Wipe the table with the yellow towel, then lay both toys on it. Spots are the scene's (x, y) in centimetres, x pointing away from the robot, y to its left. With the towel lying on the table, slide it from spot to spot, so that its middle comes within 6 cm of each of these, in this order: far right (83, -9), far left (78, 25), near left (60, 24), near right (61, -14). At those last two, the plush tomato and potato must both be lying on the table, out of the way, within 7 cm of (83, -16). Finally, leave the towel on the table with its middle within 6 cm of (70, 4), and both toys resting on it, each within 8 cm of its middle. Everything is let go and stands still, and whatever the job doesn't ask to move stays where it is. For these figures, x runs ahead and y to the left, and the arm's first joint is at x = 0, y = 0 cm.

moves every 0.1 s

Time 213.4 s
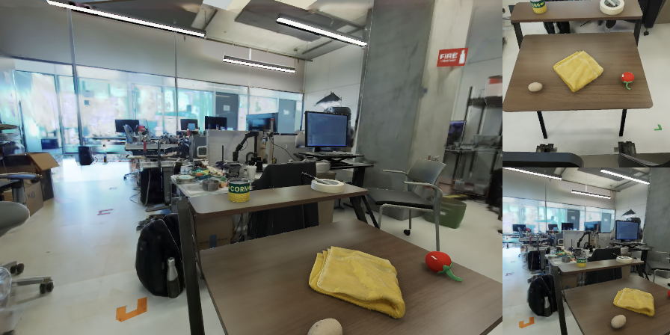C511 R610504291470568567592502540074

R495512507501500500465
R490524514501500500465
R486537520501501500478
R488540515
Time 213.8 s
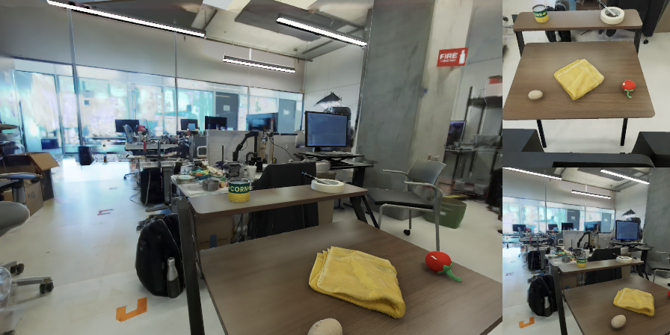C511 R607506295468564570591502541036

R487546518497501499507
R486544522
R486541522499503500500
R484545523499503499500
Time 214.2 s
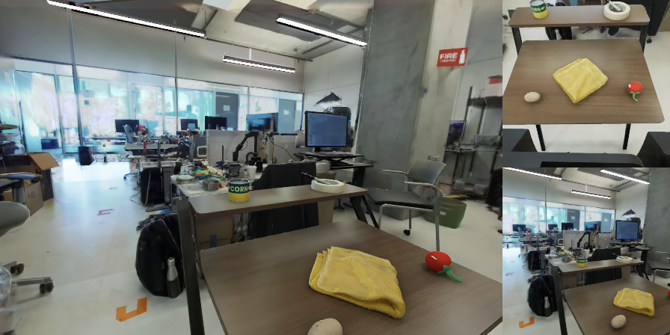C511 R603515301467563570591502541038

R483546523500503499500
R485543522500503499500
R485545522499503499500
R485546523500503499500
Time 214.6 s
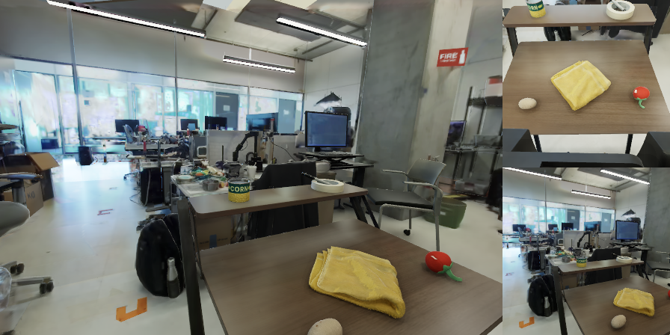C511 R597524309467562571591501541038

R486543521500503500500
R486545520499503500500
R486546521499503500500
R487544519499503499500
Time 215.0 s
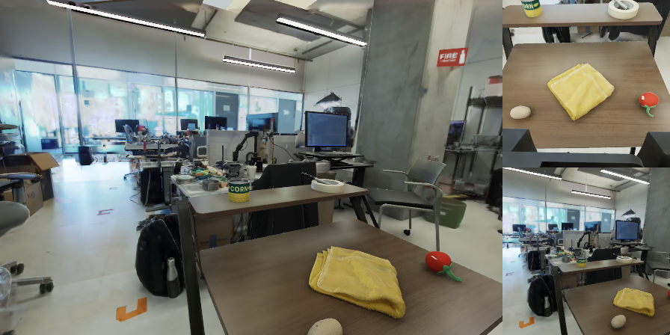C511 R593534317467561573592501540038

R485545520500503499500
R483540523501503500500
R483533523502503501500
R483532526502503501500
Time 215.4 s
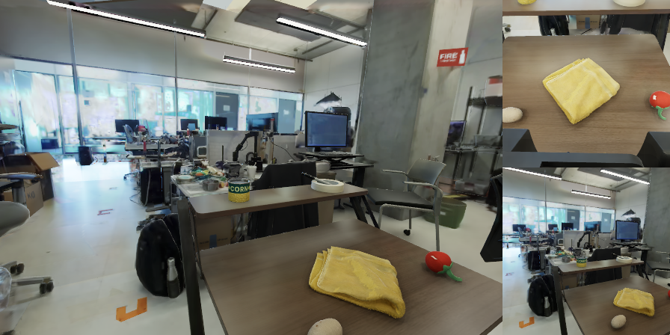C511 R589545321468561572592501540038

R482532527503503501500
R483531525503503501500
R483536523502503500500
R482539523501503500500
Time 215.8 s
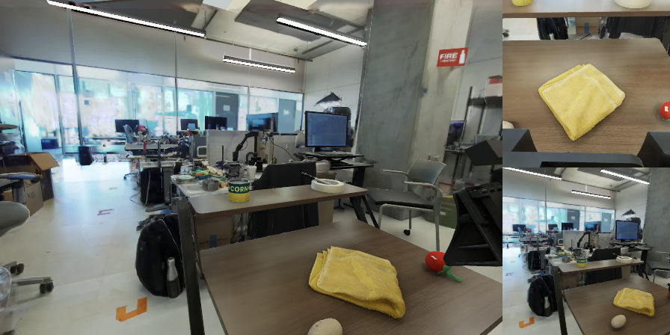C511 R583553331468558575592500539038

R484536522501503500500
R484538523501503501500
R484539523501503500500
R484537521501503500500
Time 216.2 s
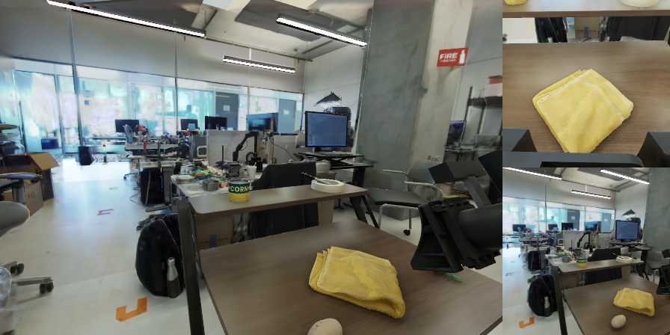C511 R577561339468555577592500538038

R484537518500503500500
R486536515500503500500
R487534515500503500500
R492531510499503499500
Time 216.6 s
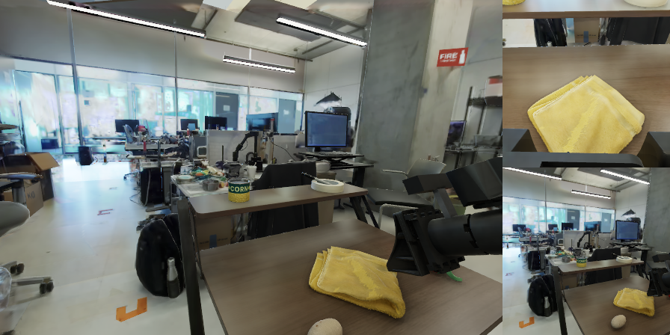C511 R572567346468552579593500538038

R493527508498503499500
R494524506498503499500
R494524505497502499500
R495526502496502498500
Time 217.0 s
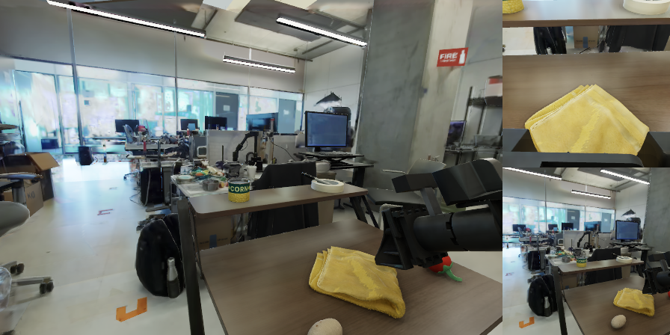C511 R570566351468549581593500537038

R497530499495502497500
R498532497494502497500
R499535495493502496500
R499535495493502496500
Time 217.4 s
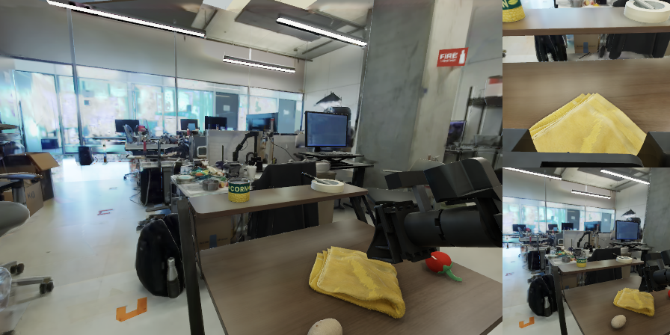C511 R568566354467547582593501537038

R501535492493502496500
R503536489492502495500
R504537487491502495500
R505536487491502495500
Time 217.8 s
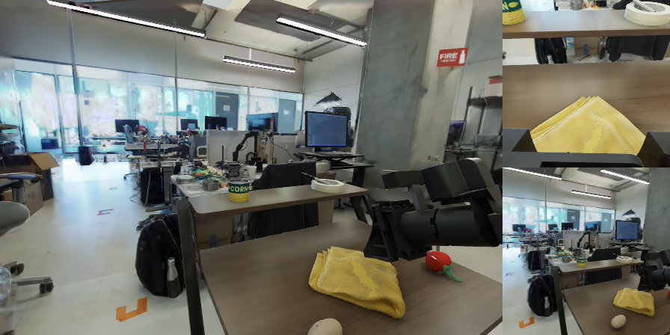C511 R567565356467546583593501537038

R505536487491502495500
R505536486491502495500
R505533487492502496500
R504524490494501497500
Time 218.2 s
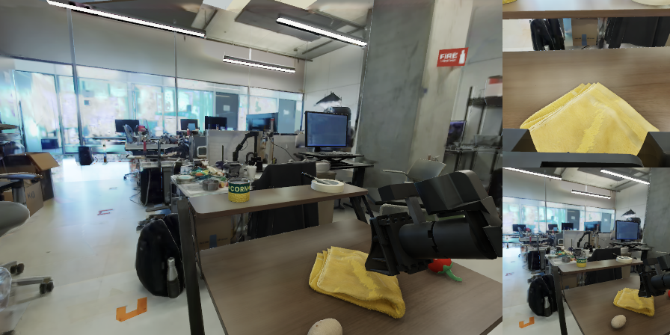C511 R567573353470552580593500536038

R503510495497501499500
R502500499
R501497501
R500497501
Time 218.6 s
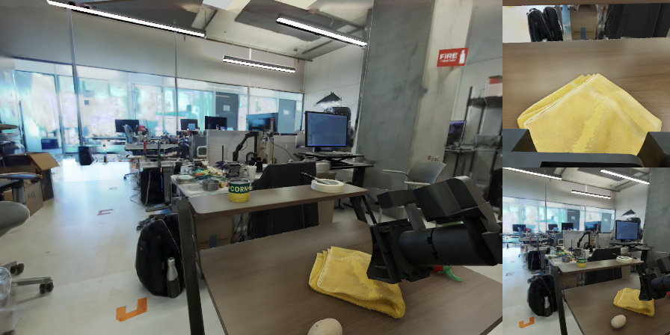C511 R568575352471554579594500535038

R500497501
R500497501
R500497501
R500497501
R500497501
R500497501
R500497501
R500497501
R500497501
R500496501
R500496502
R499495502
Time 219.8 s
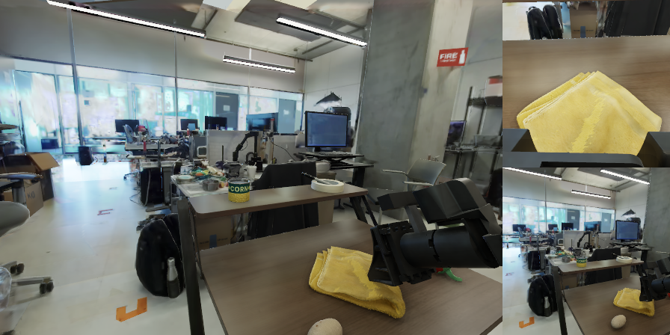C511 R568576351471554579594500535038

R499494503
R499495503
R499496502
R499496501
R498504504
R497513506501501500500
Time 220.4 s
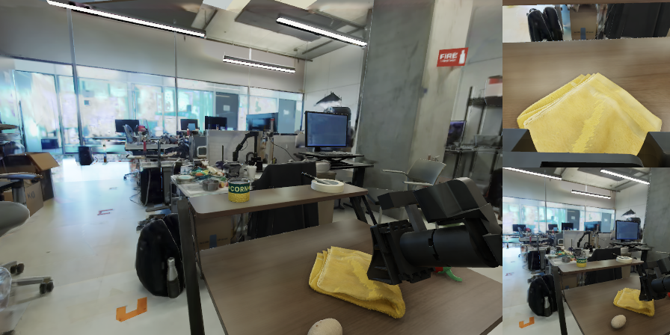C511 R568575352470553579594500535038

R497518506
R497523506
R499529504
R500532502
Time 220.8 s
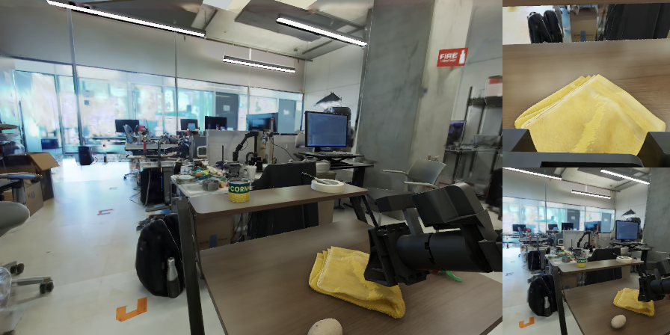C511 R567578353470552580594500535038

R500531501
R500529502
R501528500
R502527498
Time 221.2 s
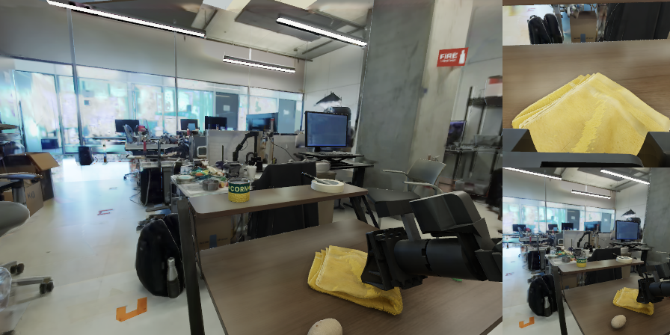C511 R567580354470549582594500535038

R503526497497500498500
R503526496496500497500
R503527496496500497500
R503527495496500497500
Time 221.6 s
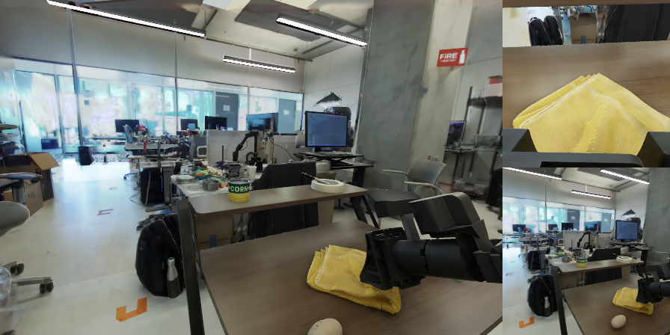C511 R566580355469548582594501535038

R506528498496500497500
R509529500496500497500
R515528507497501497500
R520528511498500497500
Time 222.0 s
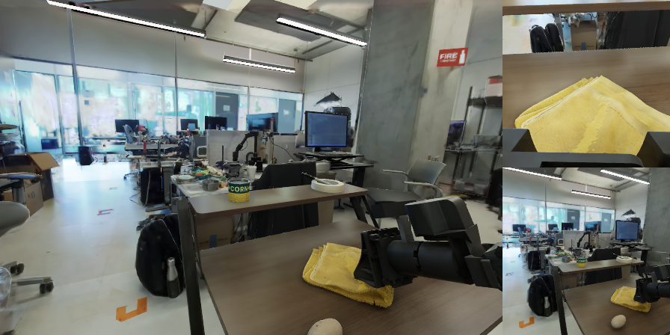C511 R564580359468543584594502534038

R527527519500501498500
R533526524501501498500
R536525527502501497500
R536525527502501497500
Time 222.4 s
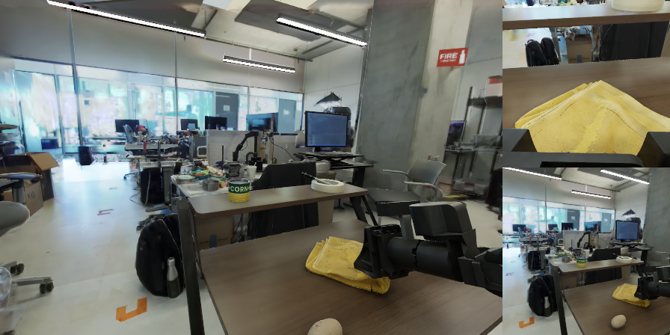C511 R570581369469535589595503532038

R533524527502500497500
R531523527502500497500
R529522526502500497500
R529522526503500497500
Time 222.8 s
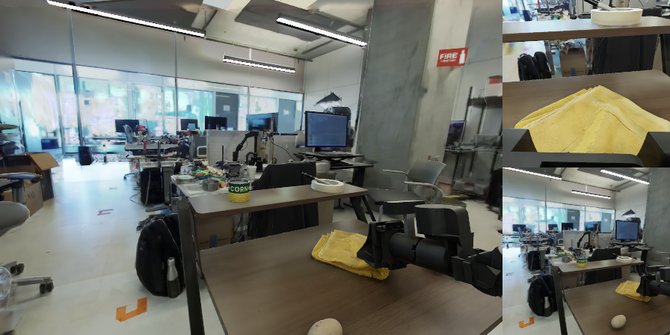C511 R576581379470526592595503530038

R527521525502499497500
R525521522502499497500
R522521517500499497500
R519519511498499496500
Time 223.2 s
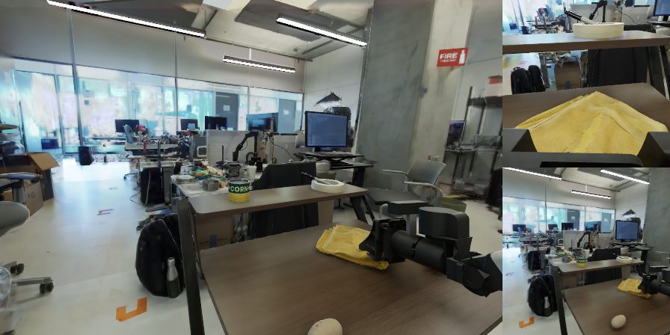C511 R583581390472516595596503528038

R515518507496498496500
R512517505495498495500
R511516504495498495500
R511515504495498495500
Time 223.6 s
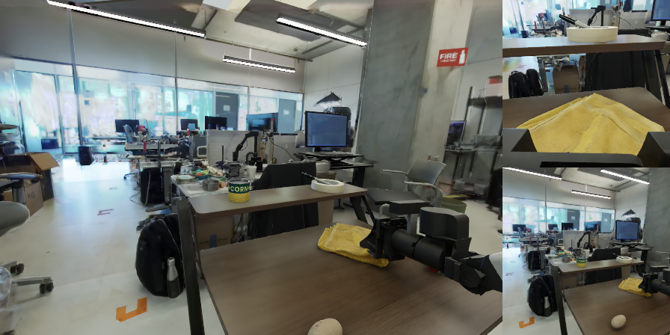C511 R585581393472513595596502528038

R511514504496498496500
R511512504496499496500
R511512504496499496500
R509512502495499496500
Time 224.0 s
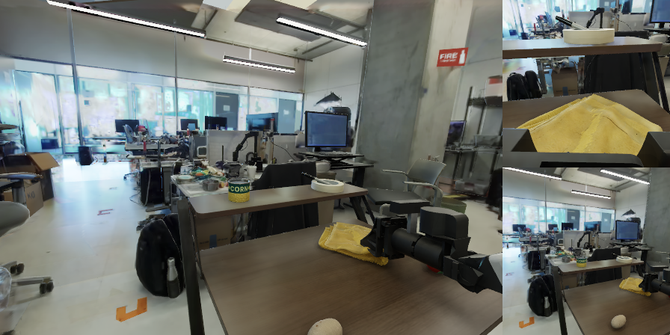C511 R586581395473512595596502527038

R508512500495498496500
R507512498495498496500
R506512498495498496500
R506512498495498496500
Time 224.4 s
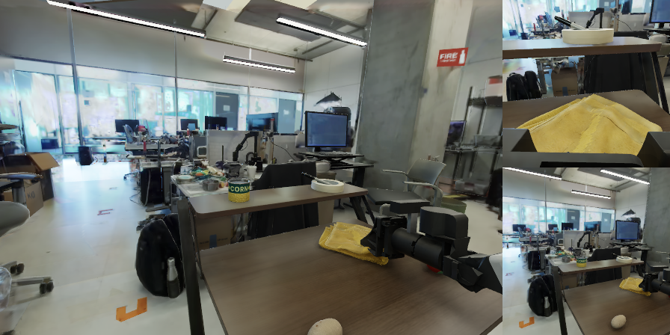C511 R586581395473512595596502527038

R507512498495498496500
R506512498495499496500
R506511498495499497500
R505510498495500497500
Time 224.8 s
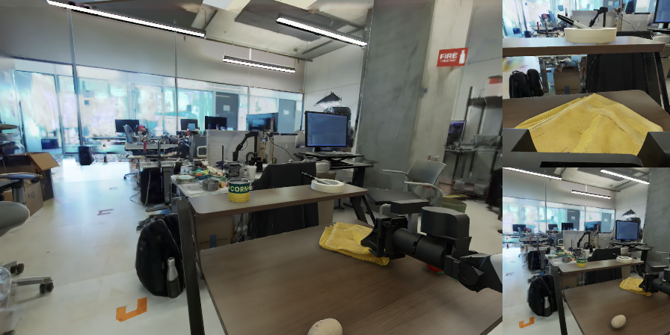C511 R587581395470512595595501530038

R505510498495501498500
R504510498496501498500
R504510498496501498500
R504509498496501498500
R504509498496501498500
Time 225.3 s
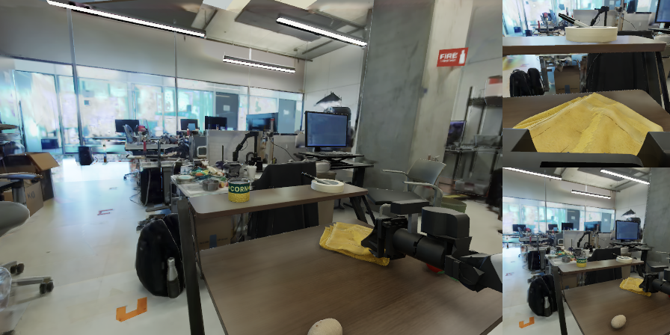C511 R587581395470513594595500530038

R504509498496501498500
R504509498496501499500
R491505491496498498500
R478502483496495497500
R478502483497496497500
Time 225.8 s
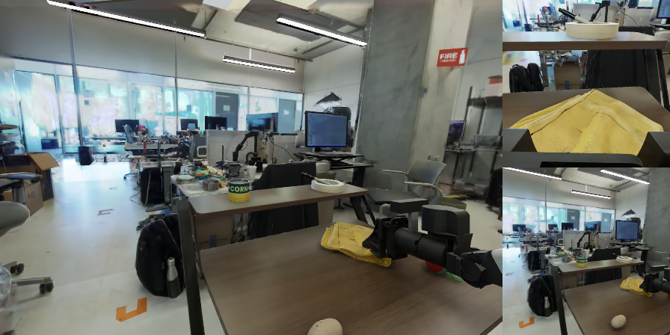C511 R587581394470516594595499531038

R467503479500493497500
R456503476501491498500
R457502478501491499500
R447503473501489499500
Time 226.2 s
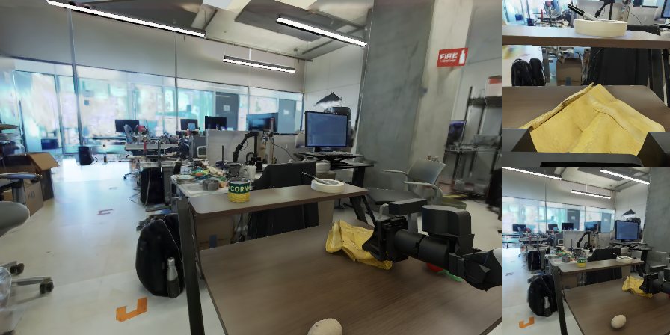C511 R586582391469518593594496533038

R438503468501487499500
R445503472500489500500
R440503469499487500500
R438504466499486501500
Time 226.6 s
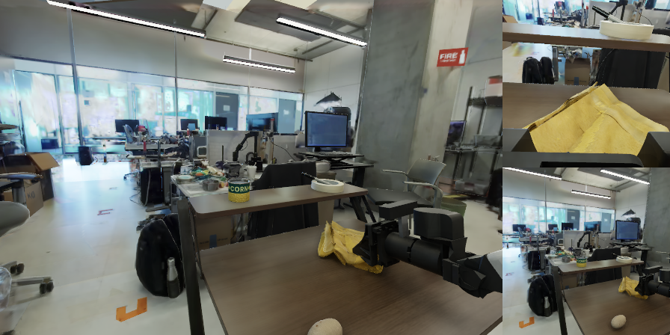C511 R576582386463518591592493539038

R448504470499488501500
R444504468499487501500
R439505464499485501500
R447505468498487502500
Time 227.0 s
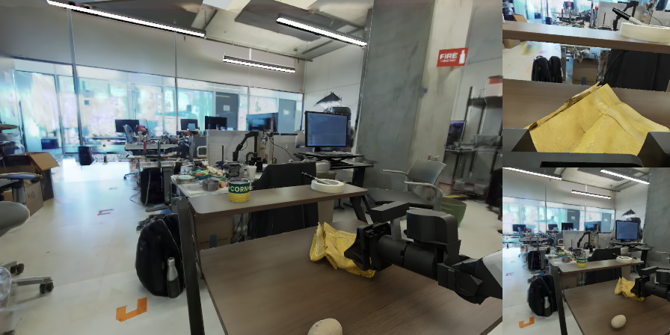C511 R568582382458518589590492544038

R441506464498485502500
R437506461498484501500
R445507465498486501500
R441507462497485501500
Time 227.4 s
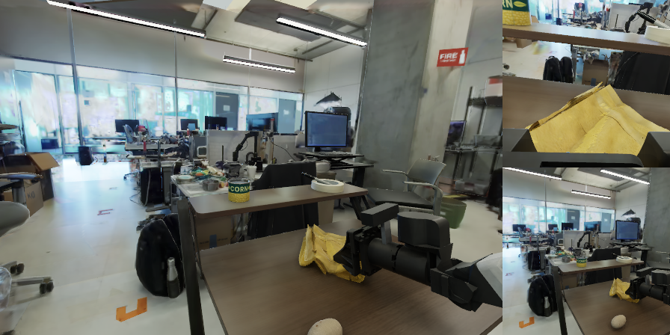C511 R560581378453518587587492549038

R438508459497484501500
R447508464497486501500
R444509461497485501500
R441509459496484501500
